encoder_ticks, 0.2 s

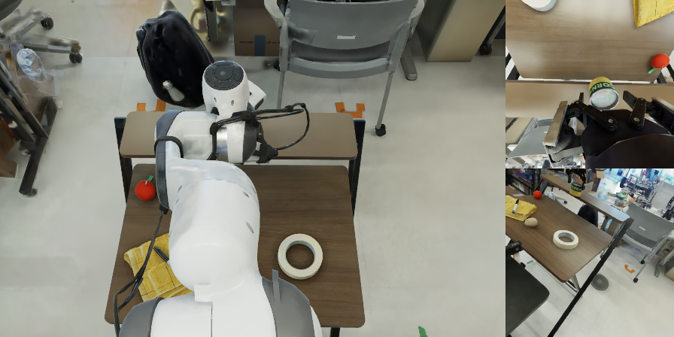R joints 10 58 -6 -64 6 135 -3, 819 88 173, 21 2 -98, -11 99 0, 90. Camera 245 2 1034, 51 3 -86, 5 -100 -1
2164,2703,1975,1314,2118,3582,2016,90

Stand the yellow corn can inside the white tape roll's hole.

2165,2717,1974,1333,2116,3596,2019,48
